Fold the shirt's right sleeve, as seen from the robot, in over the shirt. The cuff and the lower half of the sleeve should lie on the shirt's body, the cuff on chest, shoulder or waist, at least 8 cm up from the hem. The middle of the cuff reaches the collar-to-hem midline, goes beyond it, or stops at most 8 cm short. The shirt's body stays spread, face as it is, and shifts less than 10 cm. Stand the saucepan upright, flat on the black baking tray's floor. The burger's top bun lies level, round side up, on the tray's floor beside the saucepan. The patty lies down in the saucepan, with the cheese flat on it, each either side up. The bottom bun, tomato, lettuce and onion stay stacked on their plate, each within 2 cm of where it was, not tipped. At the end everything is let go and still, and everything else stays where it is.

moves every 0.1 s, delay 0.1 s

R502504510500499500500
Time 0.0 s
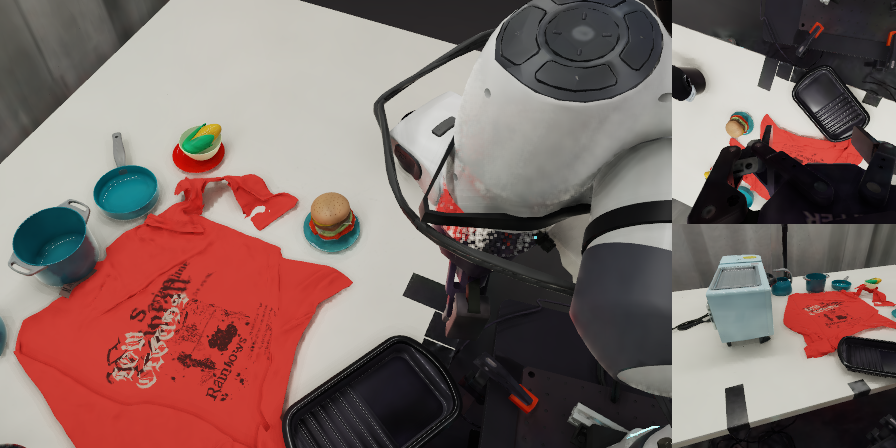C555 R533628323502598521490521403089e646554272

R504509521499497500500
R507517541498494500493
R510524558498491500493
R513530572497490500490
R514534579497488499500
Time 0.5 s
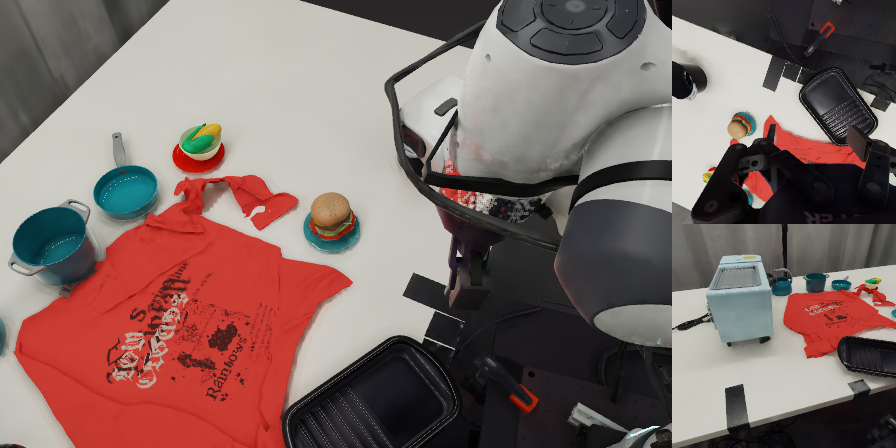C555 R535633333501598518495518402081e644552274

R514535583497488499491
R514536585498487499495
R513534587498487498491
R513533589498487498495
R513532591498487497491
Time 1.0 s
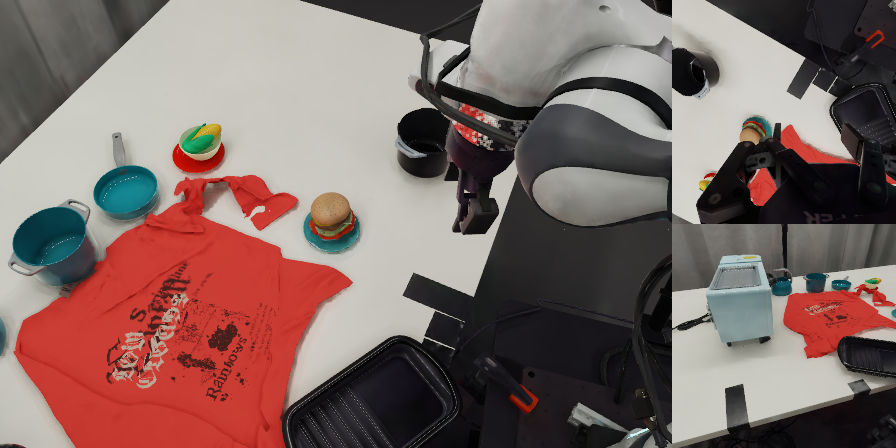C555 R541646361497599513509513401068e632546282

R512533592498487497495
R509534591498487497491
R508535591498487497495
R508538591498487496491
R509540592499487496495
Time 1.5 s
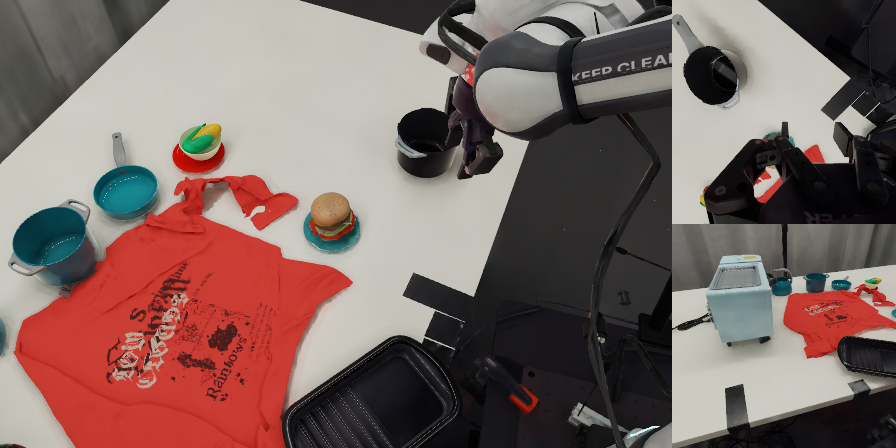C555 R547660393494600505525507403055e606543299

R508541586501487495492
R508541580502488494500
R506536564502490494495
R505530549500492495500
R501518531500494497500
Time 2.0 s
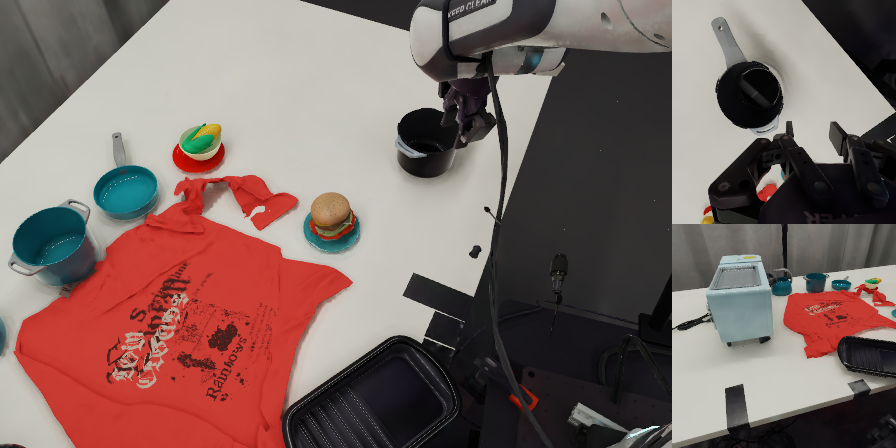C555 R550673415497600505535506407046e576548310

R498507518499496500500
R496499509499498501500
R495495505499498503500
R495495503499499503500
R496496502498499503500
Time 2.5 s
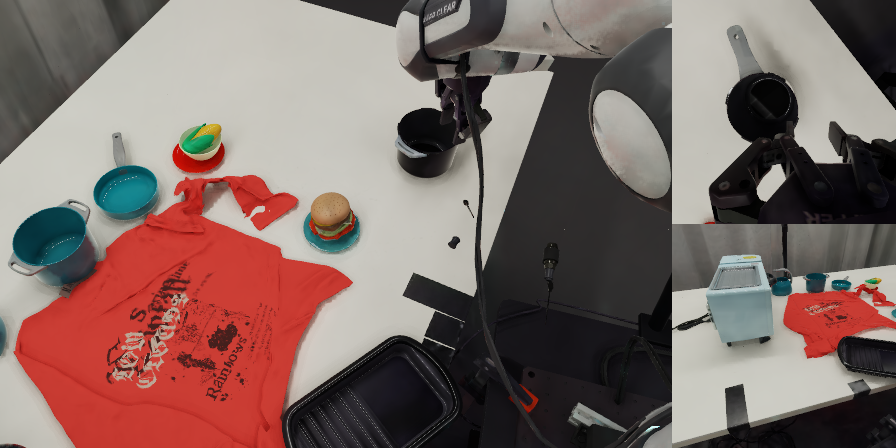C555 R551677421500600506538505408045e568553315

R497497501
R498498501
hold
hold
hold
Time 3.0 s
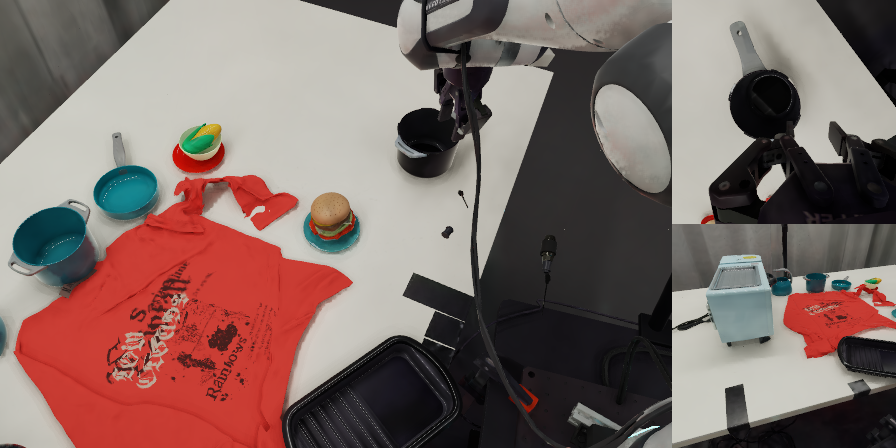C555 R550676422498600504539504408045e568554316

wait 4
R501509501
R502519503
R502534506
R503547510
R503549512502500498500
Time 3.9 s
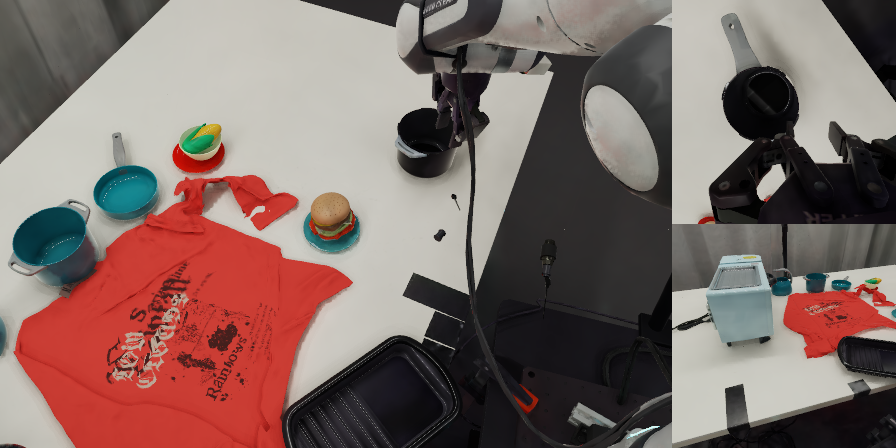C555 R549680421496600502539503408045e567555318

R503548513503500498500
R502539512503499498500
R501530511503499498500
R500517510503499499500
R500507510504500499500
